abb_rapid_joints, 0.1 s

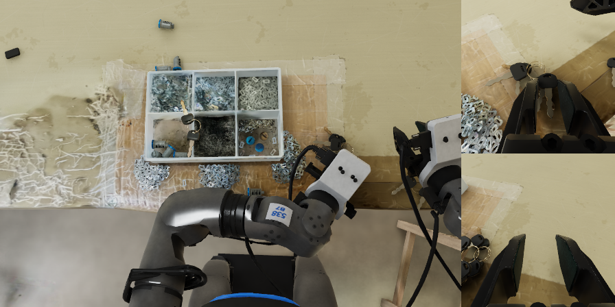R joints -11 -72 -17 -21 84 49 -8, 323 -235 68, 82 21 -53, 25 -97 0, 33. L joints -79 10 -64 -8 -101 30 78, 271 -143 33, 66 -48 -57, -59 -81 0, 21. Camera 147 6 695, 21 6 -98, 2 -100 -6
T_ROB_R: MoveAbsJ [-11.3,-71.6,-16.6,-21.0,83.6,48.6,-7.9], vmax, fine, tool0;
T_ROB_R: g_MoveTo 32.7;
T_ROB_L: MoveAbsJ [-78.7,9.7,-64.4,-7.5,-101.0,30.2,77.9], vmax, fine, tool0;
T_ROB_L: g_MoveTo 20.5;

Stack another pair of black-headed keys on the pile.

T_ROB_R: g_MoveTo 33.5;
T_ROB_L: MoveAbsJ [-76.8,8.5,-62.6,-5.2,-97.6,33.0,76.1], vmax, fine, tool0;
T_ROB_L: g_MoveTo 10.4;
